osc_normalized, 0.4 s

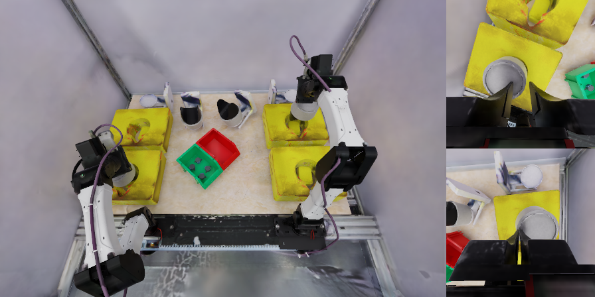R 467 -321 244, 68 -4 -73, -7 -100 -2, 3. L 202 389 178, 62 25 -74, 37 -93 -1, 35. Camera -111 -23 857, 49 3 -87, 0 -100 -3

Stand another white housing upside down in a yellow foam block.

[0.041, -0.001, -0.155, -0.003, 0.094, 0.002, 1.00, 0.003, 0.005, 0.004, 0.015, -0.026, 0.006, 0.17]
